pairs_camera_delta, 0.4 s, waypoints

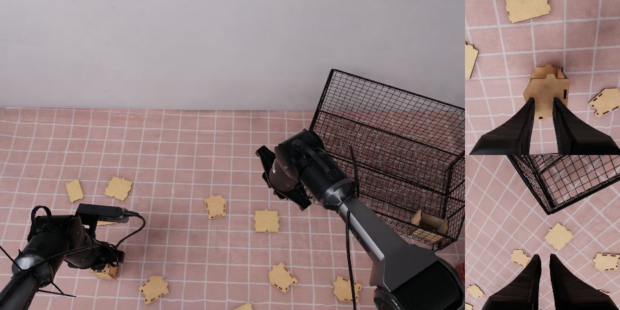R 91 65 856, -9 33 94, 61 76 -21, 11. L -283 220 863, -1 45 89, 99 10 -3, 20. Camera 939, 1 -47 -88

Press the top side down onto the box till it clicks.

R: position x=+0 y=+0 z=+0 rotation rx=+0.0 ry=+0.0 rz=+0.1 grip=-1 | L: position x=-2 y=+9 z=+29 rotation rx=-1.4 ry=+0.8 rz=-0.5 grip=-1
